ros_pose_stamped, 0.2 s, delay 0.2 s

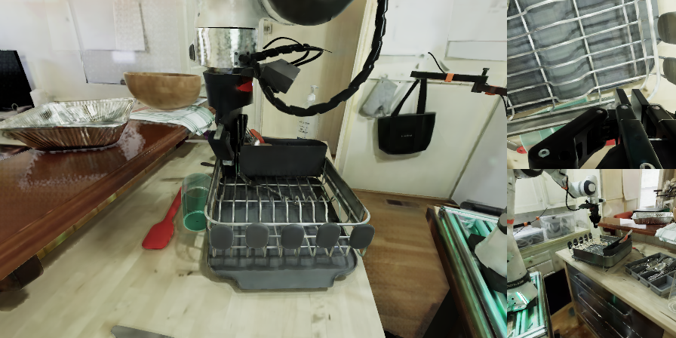R 578 267 203, -2 -4 -100, -18 98 -4, 12. Camera 387 614 397, 36 -82 -44, -91 -41 3
pose: {position: {x: 0.5783, y: 0.2665, z: 0.2033}, orientation: {x: 0.091, y: -0.996, z: 0.020, w: 0.011}}
gripper: {position: 0.0118}

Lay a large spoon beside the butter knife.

pose: {position: {x: 0.5873, y: 0.2122, z: 0.2207}, orientation: {x: 0.087, y: -0.996, z: 0.000, w: 0.002}}
gripper: {position: 0.0120}
